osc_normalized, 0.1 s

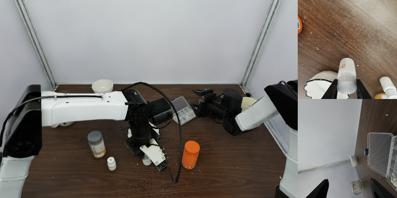R 458 -203 126, 80 58 -16, -21 2 -98, 67. L 193 9 86, 7 -9 -99, -59 80 -12, 28. Camera -193 -8 648, 78 1 -63, 1 -100 0

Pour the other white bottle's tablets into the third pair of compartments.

[0.000, 0.000, 0.000, 0.000, 0.000, 0.000, -0.51, 0.000, 0.000, 0.000, 0.000, 0.000, 0.000, 1.00]
